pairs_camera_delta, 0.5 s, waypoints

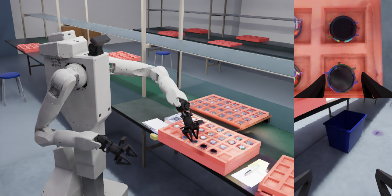R -82 351 1671, 88 43 -22, -38 32 -87, 89. L 289 251 1792, 32 95 -5, -76 22 -61, 50. Base. Camera 952, 0 -94 -34

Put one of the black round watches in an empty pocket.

R: position x=+0 y=+0 z=+0 | L: position x=+0 y=+10 z=+5 rotation rx=+0.1 ry=-0.4 rz=+0.4 grip=-1 | base forward=+0 left=+0 turn_left=+0.0
